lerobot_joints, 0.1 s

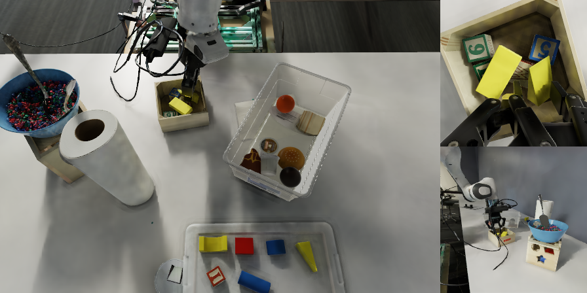R joints -10 -12 16 -157 -15 150 -62, 413 14 54, 10 -18 -98, -98 15 -13, 38. Camera 918 110 670, -48 -2 -88, -1 100 -1
{"j1.pos": -10.3, "j2.pos": -12.5, "j3.pos": 16.3, "j4.pos": -157.0, "j5.pos": -15.1, "j6.pos": 149.9, "j7.pos": -61.7, "grip.pos": 44}

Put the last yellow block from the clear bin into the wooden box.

{"j1.pos": -7.2, "j2.pos": -20.3, "j3.pos": 14.6, "j4.pos": -156.5, "j5.pos": -9.2, "j6.pos": 142.4, "j7.pos": -66.6, "grip.pos": 49}
